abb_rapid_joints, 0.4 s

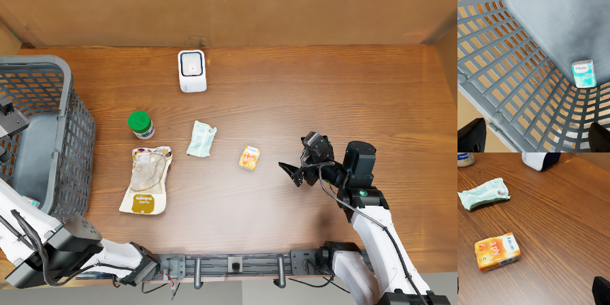R joints -5 61 27 -8 -42 -32, 288 -160 149, 62 62 -48, 71 -71 0, 96. L joints 45 100 125 -88 -8 91, 252 526 336, 23 42 -88, -63 -63 -46, 67. Camera 37 40 896, 32 -3 -95, -3 -100 2
T_ROB_R: MoveAbsJ [-4.8,60.9,27.0,-8.5,-42.3,-31.8], vmax, fine, tool0;
T_ROB_R: g_MoveTo 96.0;
T_ROB_L: MoveAbsJ [45.0,100.3,125.4,-87.9,-7.5,90.9], vmax, fine, tool0;
T_ROB_L: g_MoveTo 66.6;

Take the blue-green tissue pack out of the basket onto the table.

T_ROB_R: MoveAbsJ [-4.8,60.7,27.0,-8.5,-42.6,-31.8], vmax, fine, tool0;
T_ROB_R: g_MoveTo 97.2;
T_ROB_L: MoveAbsJ [45.6,115.2,115.8,-84.9,-24.2,78.2], vmax, fine, tool0;
T_ROB_L: g_MoveTo 66.0;
